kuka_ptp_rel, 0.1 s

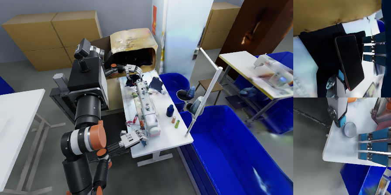R joints 94 -42 0 109 -90 -72 -74, 243 -346 17, 7 -13 -99, -95 29 -10, 60, tips -99 -57 141, -114 -133 143, -86 -147 140, -59 -164 137. L joints -60 -79 -129 111 -112 -56 -92, 374 442 42, 5 -2 -100, 99 11 5, 88, tips -102 51 143, -126 157 144, -96 171 143, -66 182 139. Camera 230 -777 1038, 16 65 -74, 97 -24 0

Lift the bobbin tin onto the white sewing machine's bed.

R: PTP_REL {A1 -0.02, A2 0.34, A3 -0.03, A4 -0.17, A5 -0.39, A6 -0.11, A7 1.08}
R: GRIP(51.5)
R: SET_thumb({thumb_x 0.5, thumb_y -1.7, thumb_z -0.9})
R: SET_index({index_x 3.5, index_y 5.0, index_z -1.2})
R: SET_middle({middle_x 3.1, middle_y 4.8, middle_z -1.4})
R: SET_ring({ring_x 2.9, ring_y 4.9, ring_z -1.4})
L: GRIP(90.5)
